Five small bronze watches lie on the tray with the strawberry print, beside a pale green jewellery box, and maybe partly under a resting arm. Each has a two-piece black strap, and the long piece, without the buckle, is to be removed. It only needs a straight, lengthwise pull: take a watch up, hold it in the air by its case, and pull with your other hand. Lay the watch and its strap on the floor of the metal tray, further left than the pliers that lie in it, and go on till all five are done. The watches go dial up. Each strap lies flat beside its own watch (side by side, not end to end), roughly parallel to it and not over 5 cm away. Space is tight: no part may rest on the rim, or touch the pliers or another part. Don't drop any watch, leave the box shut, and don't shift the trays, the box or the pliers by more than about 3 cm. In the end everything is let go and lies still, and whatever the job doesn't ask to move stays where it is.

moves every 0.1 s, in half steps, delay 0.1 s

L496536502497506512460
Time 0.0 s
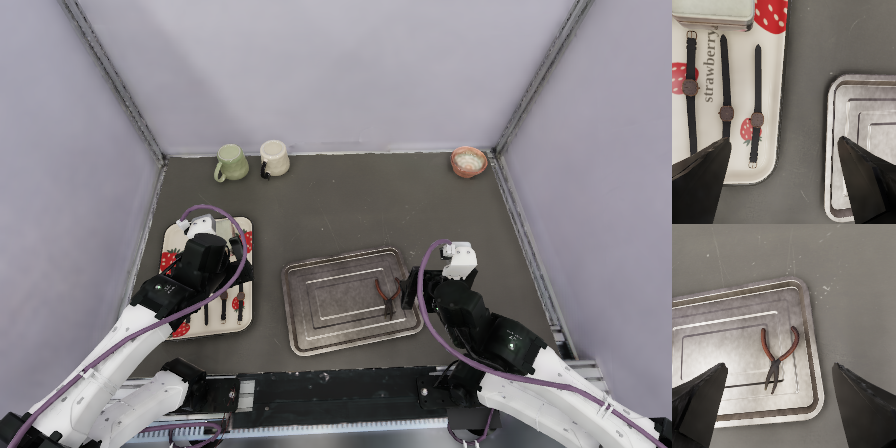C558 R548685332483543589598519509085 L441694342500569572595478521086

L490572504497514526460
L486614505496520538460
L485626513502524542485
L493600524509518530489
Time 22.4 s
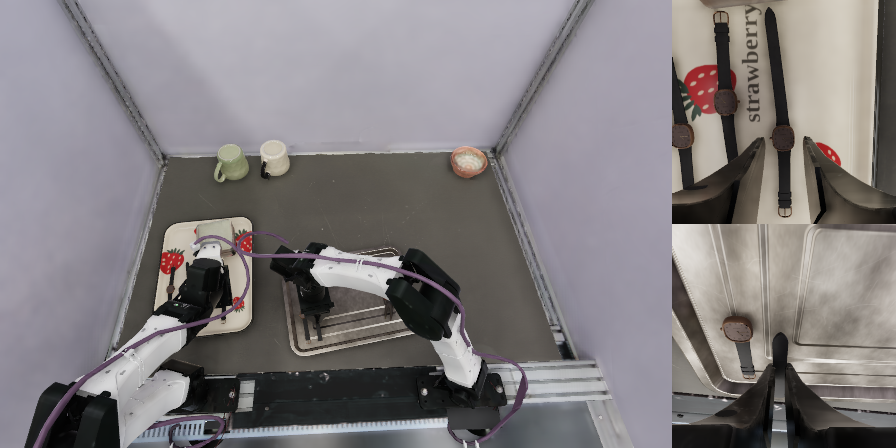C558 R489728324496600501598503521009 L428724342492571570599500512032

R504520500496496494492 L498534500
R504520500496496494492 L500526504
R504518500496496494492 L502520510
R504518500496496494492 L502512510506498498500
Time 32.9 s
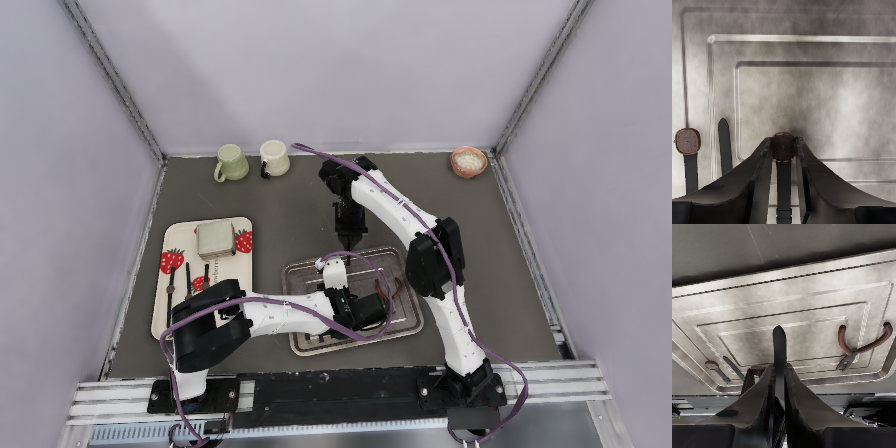C558 R510709365498600500600502498008 L500725334488570571598496521019

L490504496
L496504496
hold
hold
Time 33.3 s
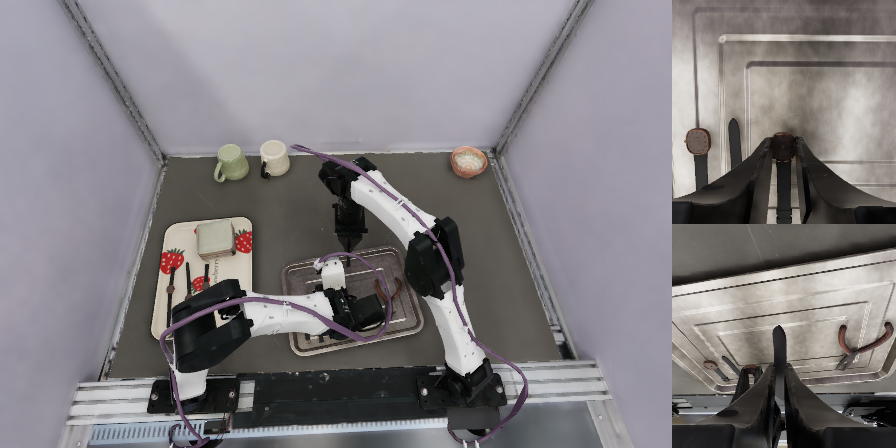C558 R510709365498600500600502499008 L499726333486570570598498521019

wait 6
L500508498500502502490
L496516496498502504490
L496520496498502506504
L496522496498502506500
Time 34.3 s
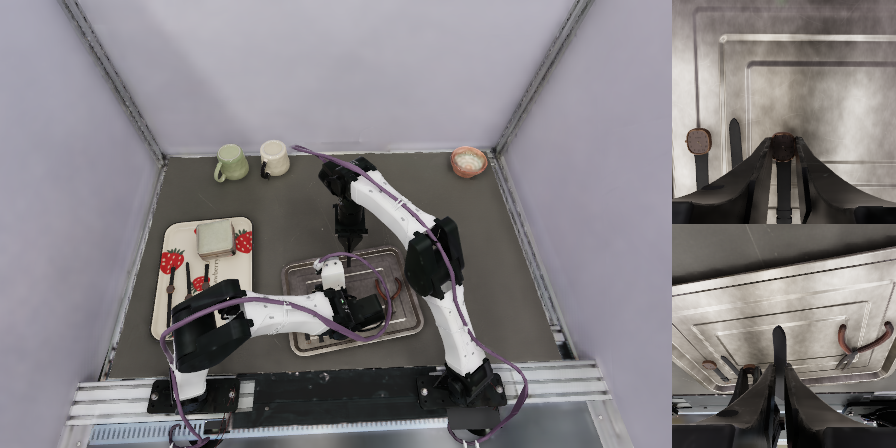C558 R510710365499600499600501499008 L499726333486570570598499521019

L498518496498502506514
R498496502 L500512498500502504508
L500508498500502502506
L502504498
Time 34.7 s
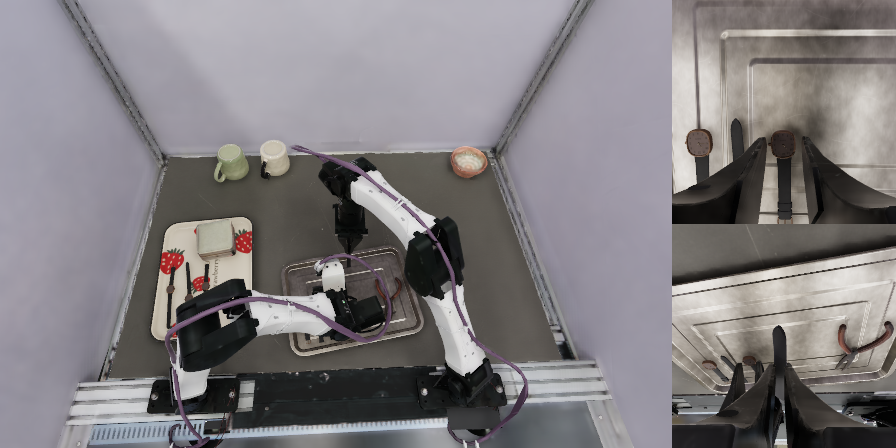C558 R510710365499600499600501499008 L498728333484570569598501521028

L506486500502502494500
L512468501503502488500
L508444500503502488500
L506420502503502488500
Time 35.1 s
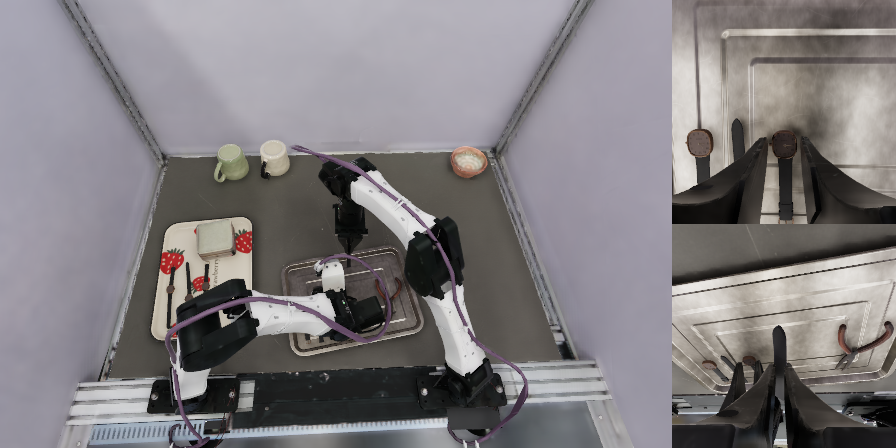C558 R510710365499600499600501499008 L498728333485570570598500521027

L468396505502502490505
L430384507502504494505
R497500486502494500493 L381404511
R495504470502490502493 L343434511498504502500
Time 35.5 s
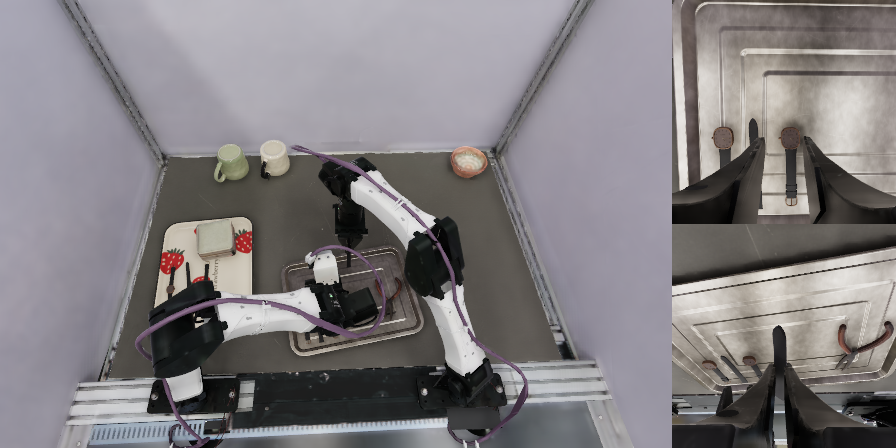C558 R510710365499600499600501499008 L491713334489569572598494521032

R493510440504488502493 L325472508496506506500
R484508415506484504493 L333492509494510506500
R472502401510480506493 L345498511496514502500
R464502398512482509493 L355494514498516500500
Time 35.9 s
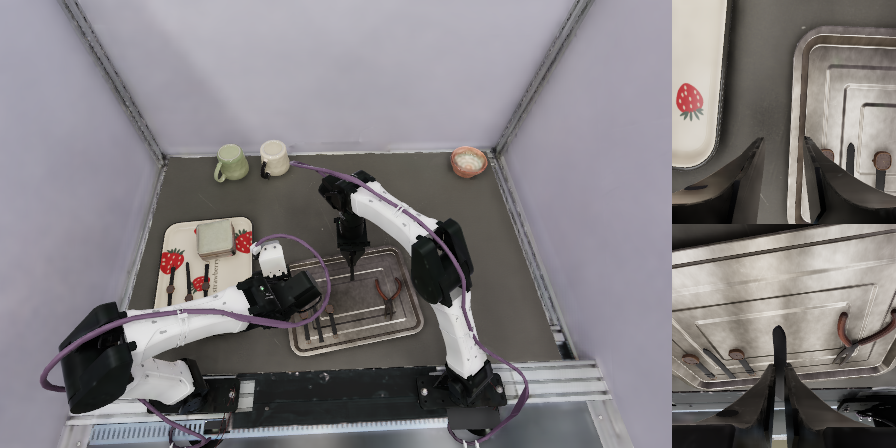C558 R511713353501600497600499505008 L459710335482570569597500525032

R466516400510484508493 L361494518500518498500
R472528401508488508493 L363494520500522498500
R474542413508490508493 L365496520500524498500
R475548421508490508493 L369496522500530500500
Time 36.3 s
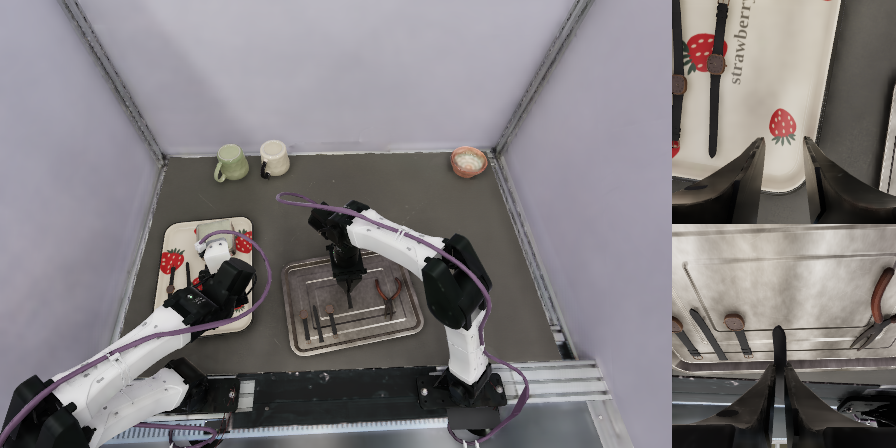C558 R509717335500600498599501515008 L430711337479571567595500531032

R474552445510490508493 L381502525502536500500
R476554463508490508493 L391510529504540500500
R479546483508494508493 L428534533508544500500
R484540495508496508493 L460550540512544501500
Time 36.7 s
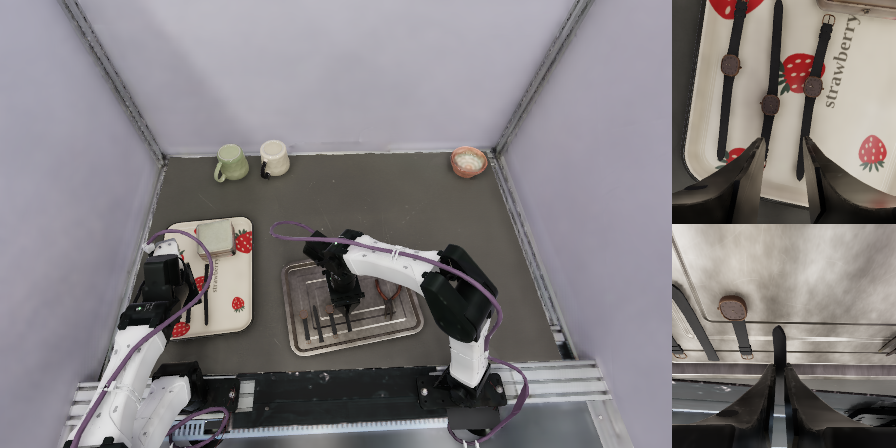C558 R507724327498600499598502521008 L405714335476574562594501534032

R488528499506498506493 L498552542514542501500
R490518498 L510538546520534499500
R492510496 L508504548526524501500
R496508494 L506480550528518501500
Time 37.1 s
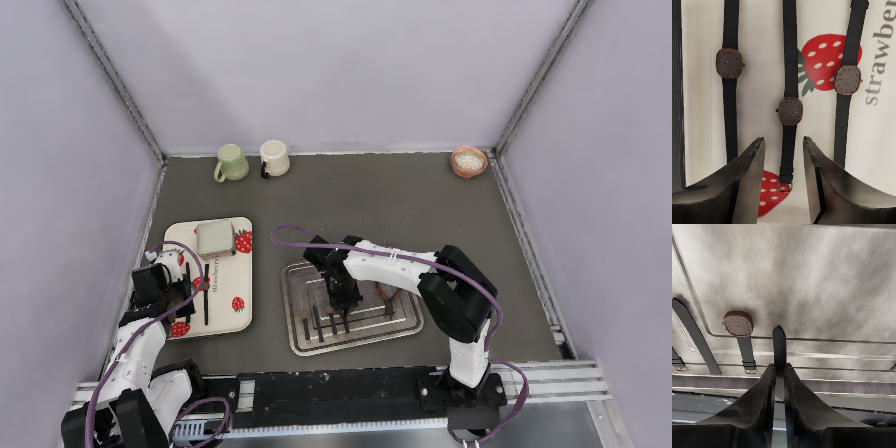C558 R506727328495600502598504521008 L405727335486577562598501521032

R498508492 L504472544524514501500
R500508490 L506476536520512501500
R500508490 L507480530516510499500
R500506494 L507480528516510499500
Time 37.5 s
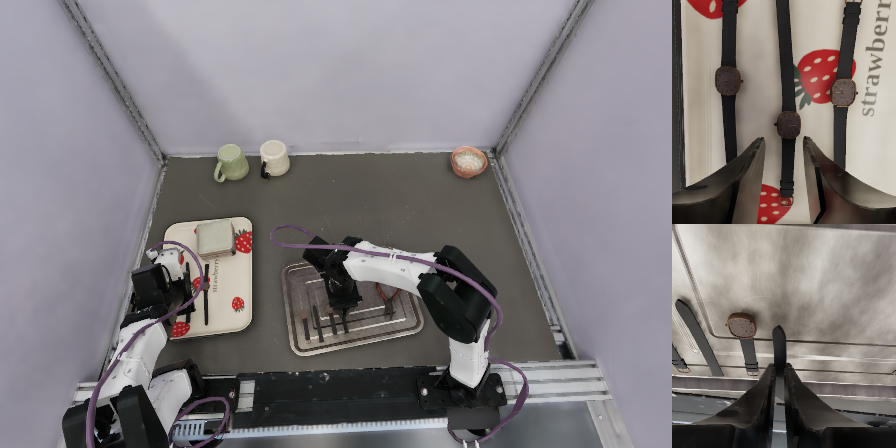C558 R506727327495600502598504522008 L404725337487575565598501519032

L507484524514508499500
L505488516510506498500
L504492510506504500500
L502498502
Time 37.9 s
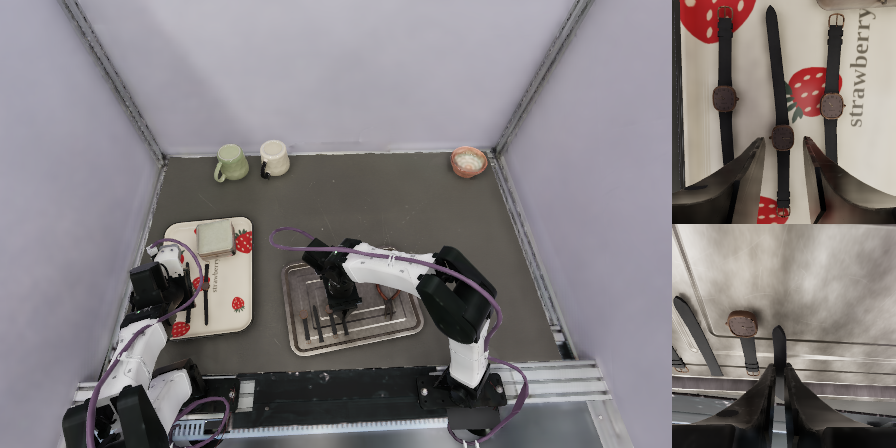C558 R505727327495600502597504522008 L405723341490571570599499515032

hold
hold
hold
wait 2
R502508498498504496493 L496512498
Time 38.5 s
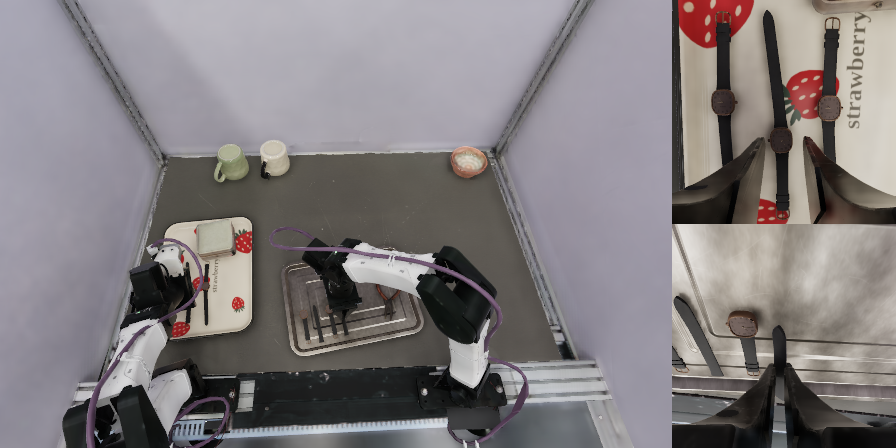C558 R505727327495600502598504522008 L405723341490571570599499515032

R504514496496508496493 L494524498
R506518494496508494493 L496530498
R508520496496506494493 L496528502
R508516496496504494493 L498520506
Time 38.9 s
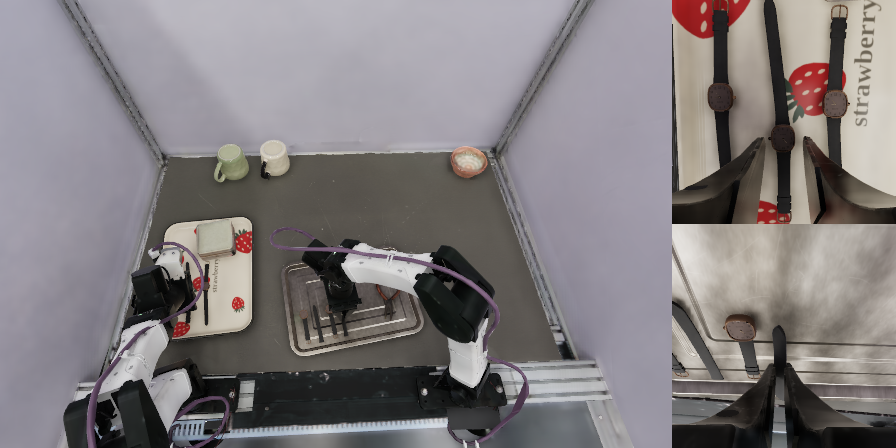C558 R506729326497600500598503519008 L405728339490572569599499516032

R506512496 L496514510
R506508498 L498508508
R504506500 L498504508
R504506500 L498502504
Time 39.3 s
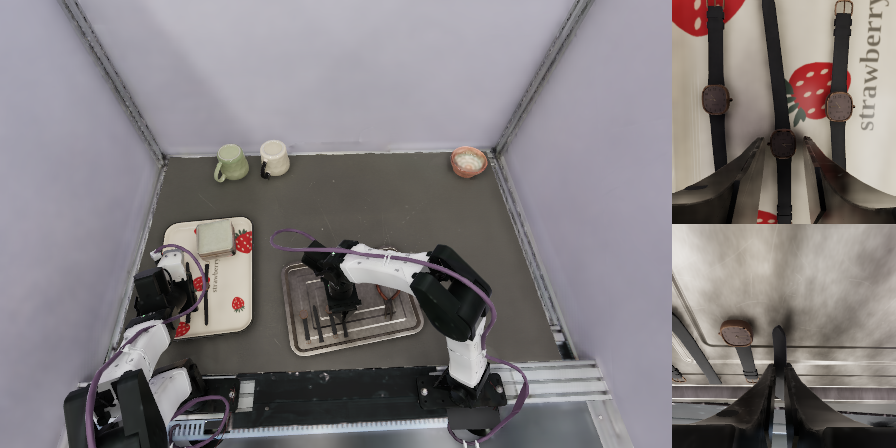C558 R506730326498600500598502518008 L405729340489571570599500515032

R504506500
R504504500
hold
hold
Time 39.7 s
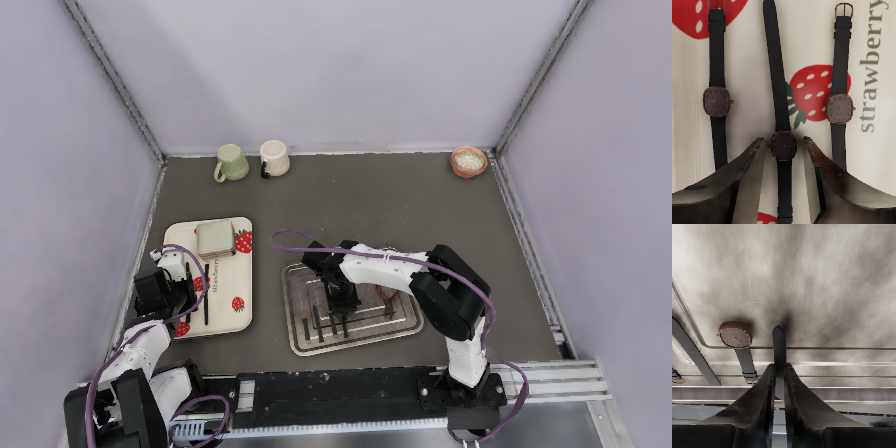C558 R506730326498600500598502518008 L405729340489571570599500515032

L500506500
L500508498
L502508498
L502508494
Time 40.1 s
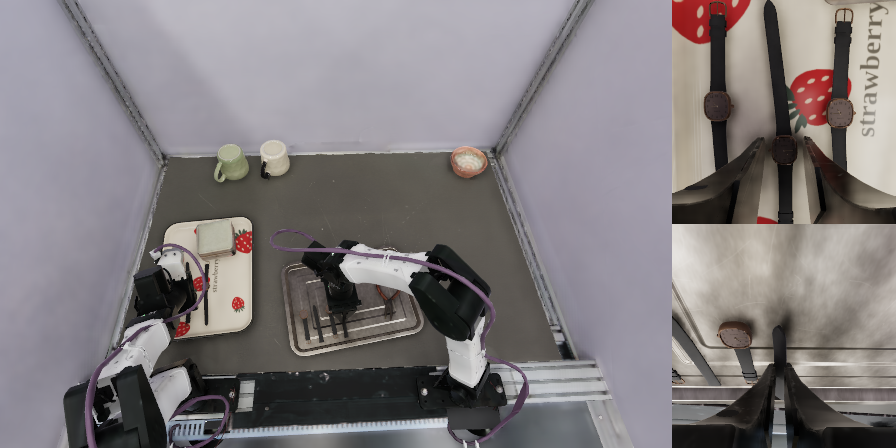C558 R506730326498600500598502518008 L404729341489570571599499515032

L502508492
L502508492
L502508492
L502508492
L502508492
L502508492
L502508492
L502508492
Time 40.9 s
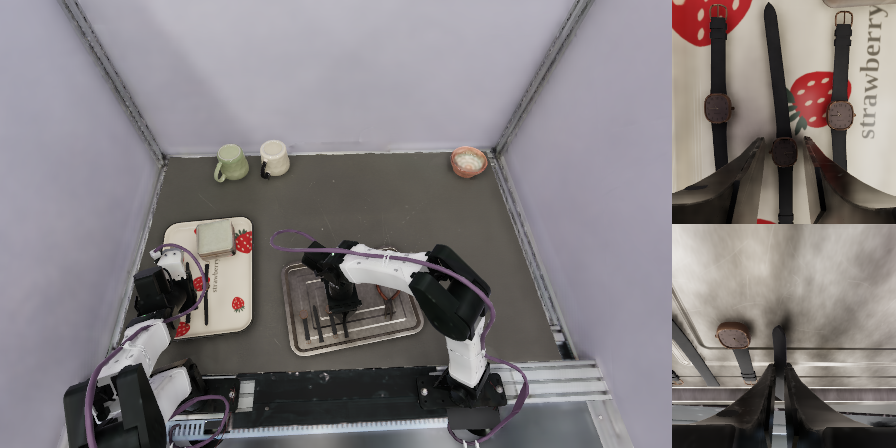C558 R506730326498600500598502518008 L404729341489569571599500515032

R500500500500500500514 L502504494496500498469
R498500500500500500509 L502502496496500498469
R498498500500500500508 L500502496496498498479
L500504496496498500482
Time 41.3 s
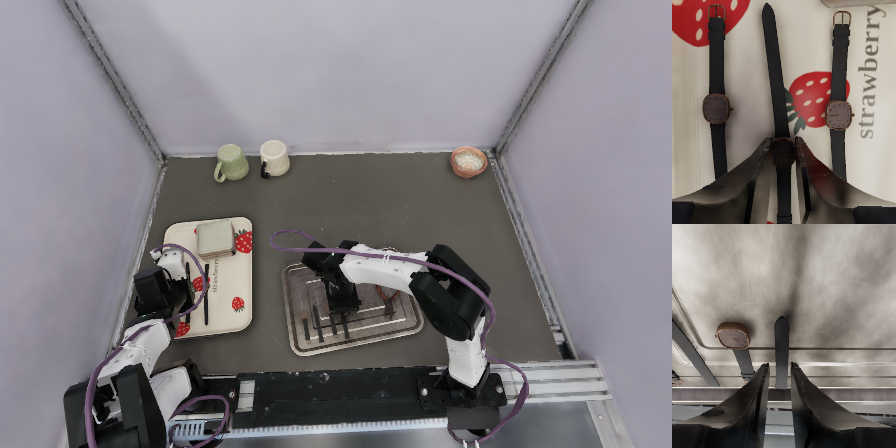C558 R506731326499600500598501518017 L405729341490569571599499515019

R494480506506500506500 L500482496496498500482
R488460507509500512500 L500462496496498500482
R488438507507500512500 L498422496
R488416507507500512500 L496384504
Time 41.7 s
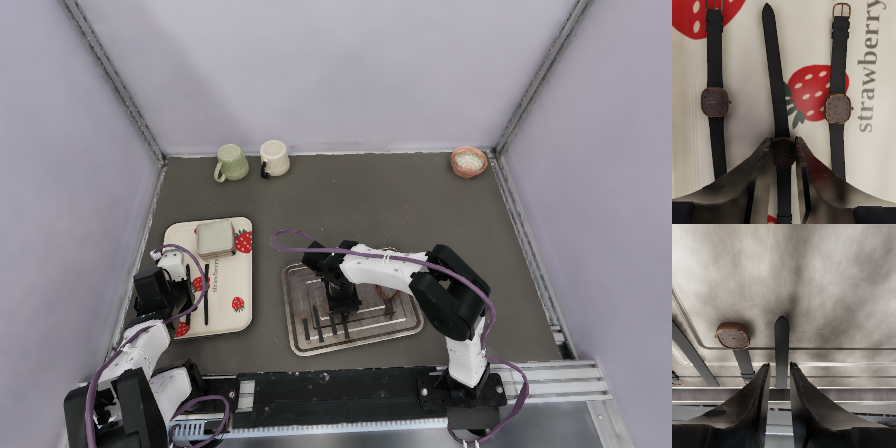C558 R506729326497600501598502518017 L406728339491573568599498515019

R493404516506504508500 L529352515504504502490
R497402526504508506500 L567350515504510502490
R508412540502512502519 L624398504498514500490
R520422551500514500519 L652440497496510498490
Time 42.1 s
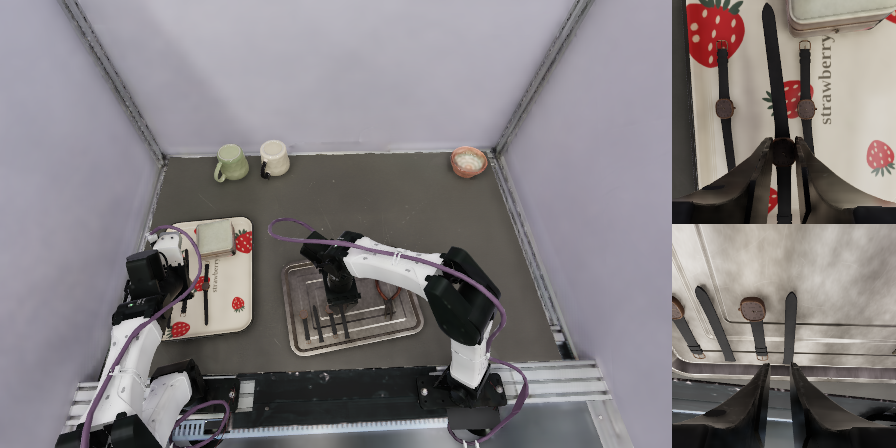C558 R504719329494600503599505516021 L415707343497570572600499504019

R527432561498514498514 L658474495496500500490
R527442563496512498500 L650480505500492500490
R527456563494510496500 L645470524510486498490
R529468561494508494500 L649468537514484497490
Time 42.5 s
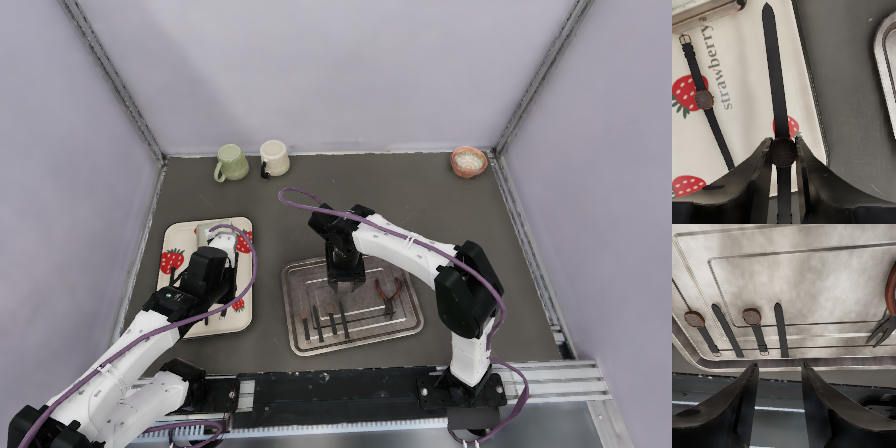C558 R507710341494600505600506505036 L444710339507576564599502487019

R529470561494506496500 L656462541518486493490
R529468561494506496500 L670452548525488489490
R529466563494506498500 L680450552527490485490
R529468563494506496500 L686454550525494483490
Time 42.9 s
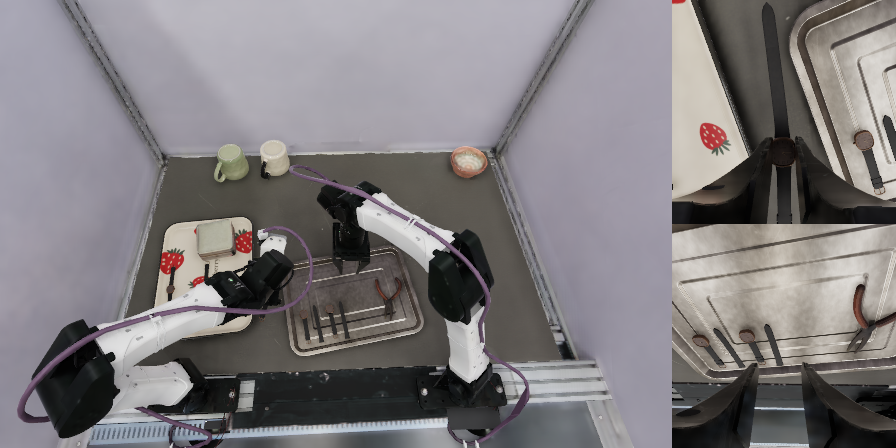C558 R510707353496600503600504497036 L469712340506578562598506483019

R529470561494506496500 L688458546523496483490
R529470559494506496500 L690460542521498483490
R526472547494506496500 L676458540519500485490
R524474535492508496500 L661460535517502485490
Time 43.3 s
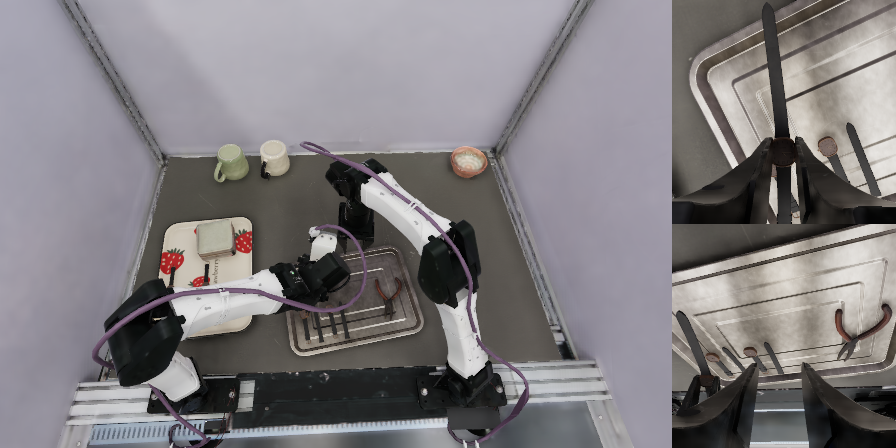C558 R513705365497600503599503490036 L497713343512576564597505477019

R516496503492504496500 L623460529515498487490
R509514478494500498500 L595462526512496491490
R504528460496498498500 L555464520512492493490
R496528464 L529464517512492495490
